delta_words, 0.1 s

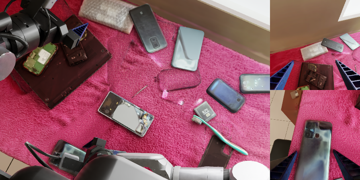R -157 1110 47, -57 81 17, 27 -1 96, 92. L -163 894 412, 53 59 61, 75 1 -66, 103. Camera 1121, 0 97 23, 100 0 0

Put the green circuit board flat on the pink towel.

R open 1 L close 2
